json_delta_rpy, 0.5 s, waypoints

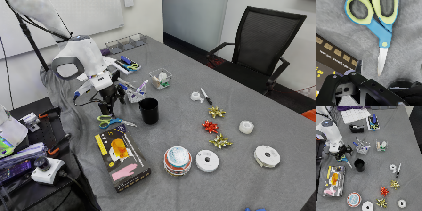R 429 -133 64, 13 -20 -97, 83 56 0, 88. Camera 264 -721 618, 40 62 -67, 82 -57 -5

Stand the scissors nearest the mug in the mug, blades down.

{"arm": {"position": {"x": -9.6, "y": 1.5, "z": -46.6}, "rotation": {"roll": -0.4, "pitch": 0.2, "yaw": -2.0}}}
